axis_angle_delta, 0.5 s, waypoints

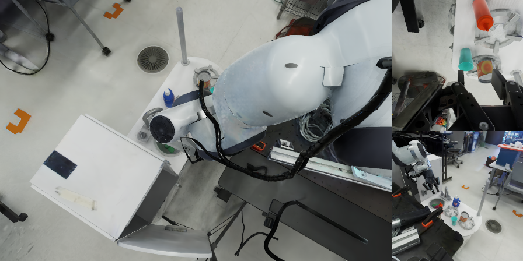R 520 132 238, 4 -50 -86, 99 13 -3, 40. Camera 355 393 1060, 15 -24 -96, -84 -53 0

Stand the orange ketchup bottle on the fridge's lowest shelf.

position: 1.9 0.8 -5.4; rotation: 0.83 -0.29 0.47 2.5; gripper: 4.0
